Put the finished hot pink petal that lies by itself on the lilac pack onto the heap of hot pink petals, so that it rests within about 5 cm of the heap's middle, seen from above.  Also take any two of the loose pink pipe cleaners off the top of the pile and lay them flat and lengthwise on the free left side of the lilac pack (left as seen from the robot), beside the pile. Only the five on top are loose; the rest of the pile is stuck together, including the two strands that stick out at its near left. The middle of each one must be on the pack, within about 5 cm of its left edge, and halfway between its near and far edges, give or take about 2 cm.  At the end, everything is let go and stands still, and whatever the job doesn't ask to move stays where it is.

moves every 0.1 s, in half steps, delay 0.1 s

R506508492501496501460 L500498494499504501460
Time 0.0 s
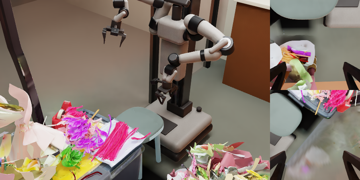C534 R466707669479596480402479502089e484654752 L546779633503600503567496574089e620690635

R511514485501490504460 L502498490497510500460
R515520481503486506460 L505498485497512500460
R518522481503486506476e512490486 L509500484497510500461
R518520481501488504492e519482485 L511500479496508498477e500474508
R515510478501488507500 L509500484496510498493e495472507
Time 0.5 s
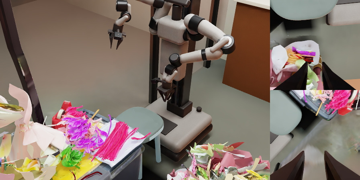C534 R469713667478596482403476494030e484654749 L546779632502600501574497568018e621688636

R514506474500488508500 L498494480496510501500
R518516478501488504500 L495492483496510501500
R518522478501486504500e519486485 L504498480496510501500
R517522480501486504500e524482484 L507500483497512500500
R515510478501486507500 L511502482496510498500
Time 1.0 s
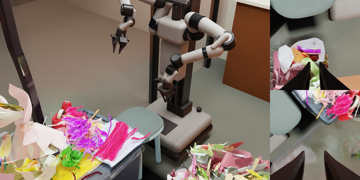C534 R473717662475595482406472483030e486652745 L545778628501600498580500559014e621684637

R513504475498488507500 L509500484496508498500e498482507
R515516478501488504500 L509500484499510499500e498480507
R518520478501486504500e512492481 L500494479496510501500
R521522478501486504500e515490481 L500494482496510501500
R517514480501488507500 L504498483496510501500
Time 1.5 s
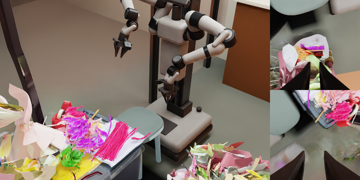C534 R476721658472594481409467473030e488651741 L547777625501600495586501551014e622681639

R515510475501486507500 L508498482496510501500
R515516478503486506500 L508498482497510500500
R518522481503488503500 L508500482496510498500
R518524481503488503500 L507500481496510498500
R518524481501486504500e510498481 L508500482497510500500
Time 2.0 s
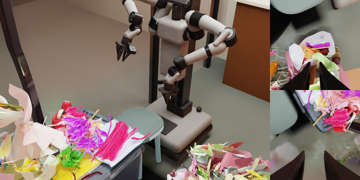C534 R479724653468593479415462463030e489651735 L547777621500600492591503541014e623679639

R520524480501486504500e510498481 L510498481497510500500
R517516480503486506500 L508498479494510500500
R517512477501486504500 L507498481494508500500
R518518478501488504500 L505496482496508501500
R518522481501488504500 L504496480496510501500
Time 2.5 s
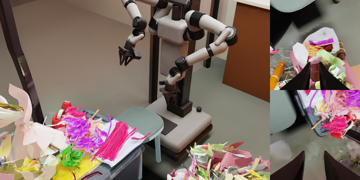C534 R483729648466592478422460453030e491652730 L548776619499599490595504532014e624679640

R517522480503486506500 L505498479496510501500
R514520480503486506500 L504496478496510501500
R517522480503488503500 L504496478496510501500
R515522481503488503500 L503494476494510503500
R515522481503488503500 L503494479496510501500
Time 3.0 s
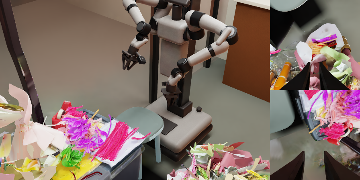C534 R486734643464590476430457443030e492654724 L549776615498599488598505522014e624678641

R517524482503488503500 L503494479496510501500
R515524481503488503500 L501494477494510503500
R515522481503488503500 L503496479494510503500
R515520481501488504500 L504494478496510501500
R515522481503488506500 L503494479496510501500
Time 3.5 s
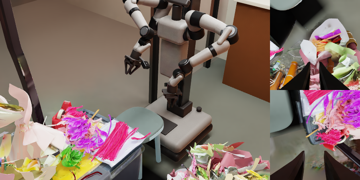C534 R490738639462589475438455436030e493655719 L550776612496599486599506511014e625677641

R515522481504486504500 L501494477494510503500
R518522481503486503500 L503494479496510501500
R515520481503488503500 L504494478496510501500
R515522481501488504500 L503494476494510503500
R515522481503488506500 L503496479496510501500
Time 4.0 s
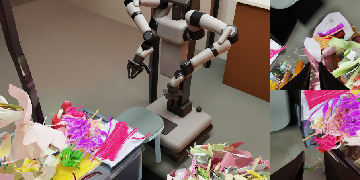C534 R493743634460588473448454428030e496657714 L550775608494598483600506500014e625677642

R517524482504488504500 L503494479496510501500
R517520480503488503500 L501494480497510503500
R518522481503486503500 L502496482497510503500
R515522481503486503500 L503496479494510503500
R517524482504488504500 L504496480496510501500
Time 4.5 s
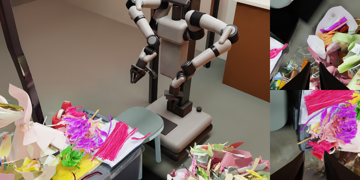C534 R497747630459586470459453422030e499659708 L550774605491598481599507490014e625677642

R509514489501494501500e501512489 L504496486499506501500e497496500
R512516489501492501500 L502496485497506503500
R515518487503490503500 L501496486496510501500
R510514491504492502500e499512490 L500500492497506500500e499500499
R513516491503492500500 L501500489499506501500
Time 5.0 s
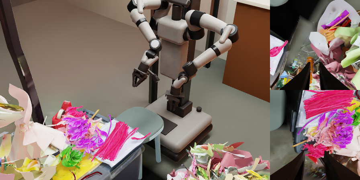C534 R499751626457585469467453418030e500662705 L551773602489597479598507482014e625676642

R507512493e495512494 L498498491e499500499
R509512489501492501500 L501498489499506501500
R511516485504490504500 L498496486496510501500
R510514491503492503500e501514489 L499496484496506501500e499500499
R513514488501492501500 L499496487499506501500
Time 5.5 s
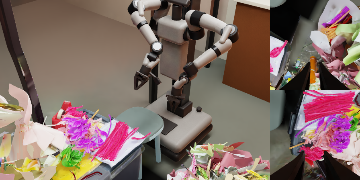C534 R501754623457584467473454416030e501664702 L552773600488597479597507476014e625676642

R507512493e495514494 L498496491e499500499
R510514491503492503500 L499496487497506503500
R512518489504490504500 L498496486497510503500
R509514492503494503500e500512492 L501496486e499502499
R512514489501492501500 L501498486497506500500
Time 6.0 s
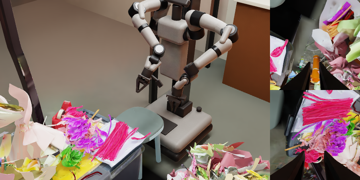C534 R504757620457583466480454413030e502667699 L552772598486597478595507470014e624676641

R512518486503490503500 L501498489497510500500
R510514491503492503500e502512493 L502500490e499502499
R513516491503492500500 L501498489499506501500
R513520488504490502500 L501500486499508501500
R510514491503492503500e503512492 L501500489e499502499
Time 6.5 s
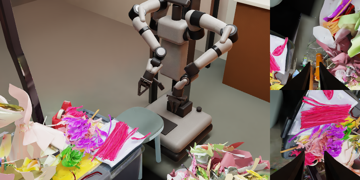C534 R506759617456582464488455412030e503670697 L552771595485596477593506463014e624676641

R513516491503492503500 L500500492499506501500
R513520488504492502500 L499500490499510501500
R510514491503494500500e503512492 L501500489499506501500e499502499
R510514491501492501500 L502500490499506501500
R512520486504488504500 L501500489499510501500
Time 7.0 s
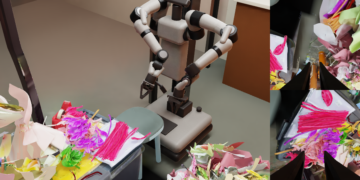C534 R508762614456582462495456410030e505672694 L552771593483596476590506457014e624676641

R517524482504486504500 L502498485497512503500
R513516491503492500500e503514492 L502500490499506501500e499502499
R512516492504492502500 L503502492500506500500
R513520488504490504500 L502500487499508501500
R517522482504488504500 L499498484497510503500
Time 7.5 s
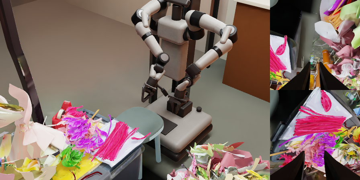C534 R510766611456581460504458409030e507675692 L553770590480595476586505450014e623677640

R521524484505486503500 L501500486499512501500
R517522482504486504500 L502500485497512500500
R516522485504488504500 L504500486497510500500
R519522485504488504500 L502498487499510501500
R519524483504486504500 L501498486499512501500
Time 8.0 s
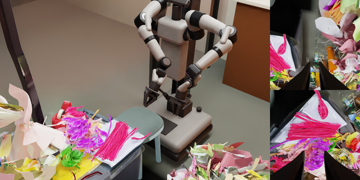C534 R514770606456579458516461409030e511678689 L553770587477594475581504441014e623677640

R518524484504486504500 L502500485499512501500
R516522485504488504500 L502500487499510501500
R518522484504488504500 L502500487499510501500
R518524484504488504500 L501500486499512501500
R518524487505488503500 L502500487497510500500
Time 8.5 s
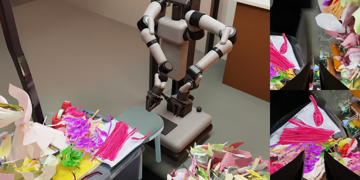C534 R517775601457578455527464411030e515682686 L554769584474593476574503433014e622678639

R518522487505488503500 L503500489497508500500
R515518487503490503500 L502500490499508501500
R513516491503492503500 L502500490499508501500
R510516493504492502500 L502502490499508501500
R510516493504492502500e495518497 L500500492500506500500
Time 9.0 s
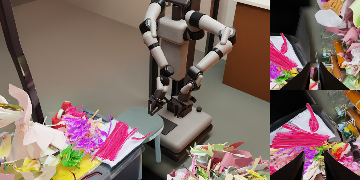C534 R521778598458577453536467413030e518686684 L554768581472593475568501427014e621678638

R507514493503492503500e492520497 L500500492500504500500
R507516496503494500500 L500500494499506501500
R503512495503496500500 L500502494
R506512495504496502500 L502502493501504501500
R509512498504494502500 L500500492
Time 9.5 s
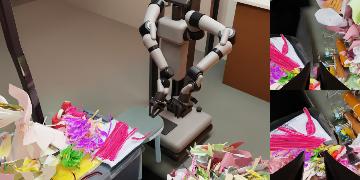C534 R522781595458577452541469414030e518689684 L555768580471593476564500424014e621679638

R507512496501494501500 L499498493499504501500
R504510496e489518499 L499500496
R504510496503496500500e487520501 L500500494499504501500
R506512497504496499500 L500502494
R500514500504496502500 L500500494500504503500
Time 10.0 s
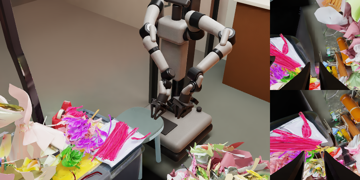C534 R525782593460577450546470416030e518692683 L555768579470592476562500421014e621679638

R500510497 L499500493
R503512497503496503500 L499498490499502501500
R510512496504494502500 L499500490499504501500
R507512499e487516501 L497500494
R503508500e486514502 L499500496
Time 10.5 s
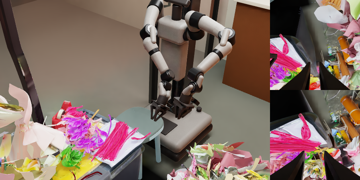C534 R525783592459576450549472417030e519694683 L555768577469592477559499419014e620679637

R501508504 L497500497
R494508508 L497500497
R495508507 L497500497
R497506505
R497506505
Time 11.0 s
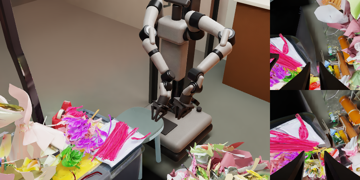C534 R526783591459576449549472418030e518695683 L555768577469592477559500419014e620680637

R498506504
R500504503
hold
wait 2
R488528495493494498500
R477554489487492498500
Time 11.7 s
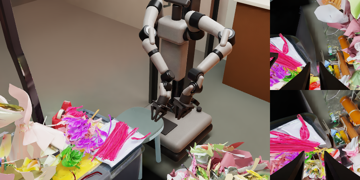C534 R526785592460576449549471418030e518697683 L555768577468592477559500419014e620680637

R467564487487494498500
R471554486486494496500
R484548488488492495500
R489544491492494497500
R486532491493496498500e490546509
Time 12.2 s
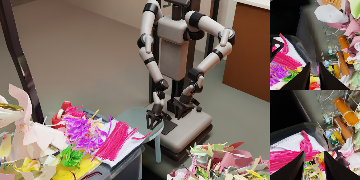C534 R519799589465572440553462424030e515709685 L555768577468592477559500419014e620680637

R492522491493496498500e490536509
R495522497
R496522498
R495512494
R506508492
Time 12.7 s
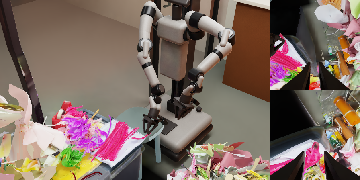C534 R516806589466571438553460425030e514717686 L555768577468592477559500419014e620680637

R503508492
R499510493
R500508494
R505502493
R507496493e496506501
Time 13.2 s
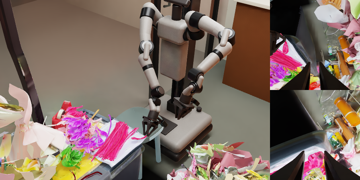C534 R515809589466571438553460425030e516720686 L555768577468592477559500419014e620680637

R505494493e493504501
hold
R496502501
hold
R499496499
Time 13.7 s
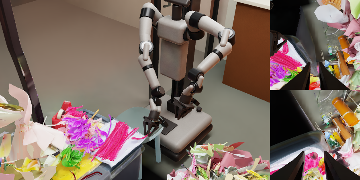C534 R517808587467570437554459427030e516720686 L555768577468592477559500419014e620680637

hold
R499498499500500500470
R499498499499500501470
R500496497499500501485
R500498497500500500491
R499498499500500500491
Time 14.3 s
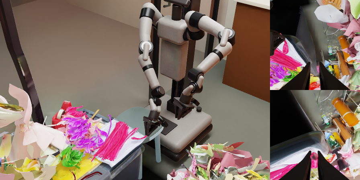C534 R517808587467570437554459427009e515719686 L555768577468592477559500419014e620680637

R500500500500500500491
R499476501
R499452501
R491434508
R481430517
R477460513
R479486503
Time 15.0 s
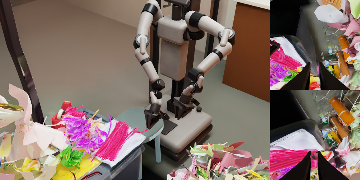C534 R518796590469570436556459428009e509710687 L555768577468592477559500419014e620680637

R490500501
R493502501
R496502501
R496502501
R496500501
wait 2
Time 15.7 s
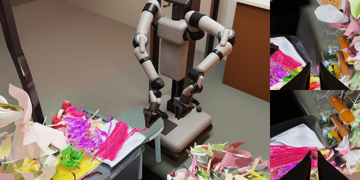C534 R517796590468570436555459427009e507708687 L555768577468592477559500419014e620680637

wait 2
R490498507501500501491 L493500501
R479494513504498504491 L486502505500496500500
R472492517505498506491 L480502507500494500500
R476492516507496505491 L478502509500494500500
R479496516507496505491 L477500510500496500500
R481496517507494505491 L474500513500496500500
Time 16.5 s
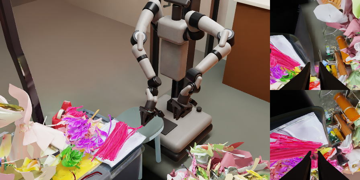C534 R510793592465571438556463426009e504705688 L552769577470592474562499422014e619680636

R480498520507494505491 L475502514501496501500
R483498518507496505491 L477500513501496501500
R482498516507496505491 L478498512500496500500
R483498518507494505491 L475498511499496501500
R480498520510494505491 L472498511500496503500
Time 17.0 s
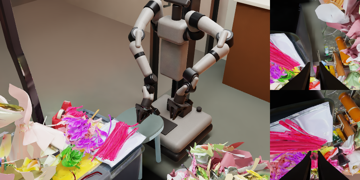C534 R504792596463572441559469426009e501701690 L548770579471592473566499425014e618681636

R479496519510496505491 L475500511501496501500
R478494517507496505491 L474500513500496500500
R480498520507494505491 L474498510499494501500
R480498520507494505491 L472496511
R483498518507496505491 L478498512501496501500
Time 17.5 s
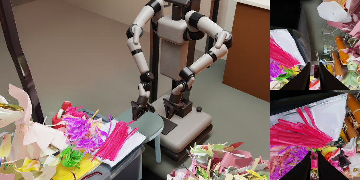C534 R497790600461573444562475425009e499696692 L543770580472591471569499428014e616682635

R485496516507496505491 L478500512
R483498518508496503491 L475498511500496500500
R479498519508496503491 L472498511499494501500
R478498520507496505491 L471498513
R479498522507494505491 L475498514501496501500
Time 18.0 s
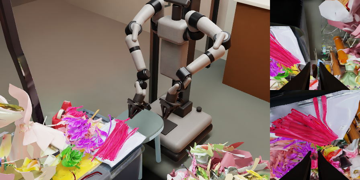C534 R492789603459574447563481425009e497693694 L538771582473591469572498431014e614683634

R482498522508494503491 L477500513
R479496519507496505491 L475500511500496500500
R482496516507496505491 L477498510499496501500
R486498518508494503491 L477498510500496503500
R483498520508494503491 L477500513501494501500
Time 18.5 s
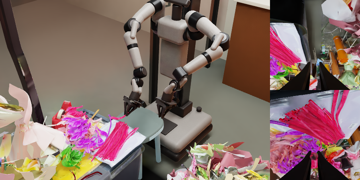C534 R486787607458575450566487426009e495689696 L533771583473591468575499434014e612684633

R480498520507496505491 L475500514
R479498519507496505491 L475500514500496500500
R482496519508494503491 L477500513500494500500
R480496520510494505491 L475500514
R479496519508496506491 L475500514501496501500
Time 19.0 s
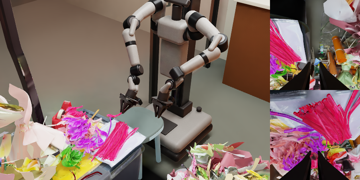C534 R480786611456576453567494426009e494686698 L529772585475591466578498438014e610685632

R483498518507496505491e487494512 L478498512
R485498519507494505491e484494515 L478498512500496500500
R481498517507496502491 L477500513500494500500
R480500520508496503491 L474500513
R479494519507496505491 L475500514501496501500
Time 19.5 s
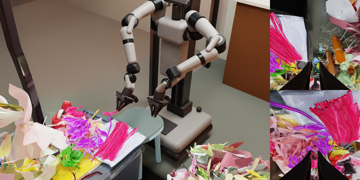C534 R474785615454577456568500427009e492684700 L524772586476590464581498441014e607686631

R479494519507494505491 L478502514501494501500
R480498520508494506491 L479504513
R479498519508494506491 L478504514501496501500
R485498516508494503491 L479502513
R482496516507496505491e486496515 L481502512501494499500
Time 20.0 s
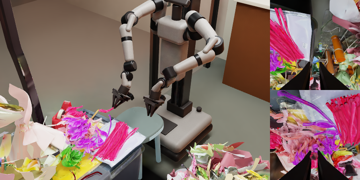C534 R468783619451577459570507428009e491681702 L519772588477590463583499445014e604687630

R479494516507496505491e485496516 L479502513501494499500
R478498520507496502491 L477502513501496501500
R482502522508494503491 L481502512501494501500
R479498519507494505491 L481502512501494499500
R481496517507494505491 L479502513501494499500
